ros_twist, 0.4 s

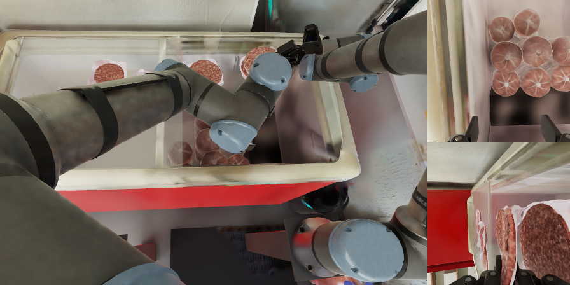R 599 -248 40, 8 96 -27, -2 -27 -96, 12. L 331 -120 40, 1 0 -100, 100 -5 1, 70. Camera 56 41 722, 35 -10 -93, -10 -99 7

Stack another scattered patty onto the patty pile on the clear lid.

right_twist: {linear: {x: 0.000, y: 0.000, z: -0.003}, angular: {x: -0.01, y: 0.00, z: 0.00}}
right_gripper: {position: 0.012}
left_twist: {linear: {x: 0.000, y: 0.000, z: 0.000}, angular: {x: 0.00, y: 0.00, z: 0.00}}
left_gripper: {position: 0.070}
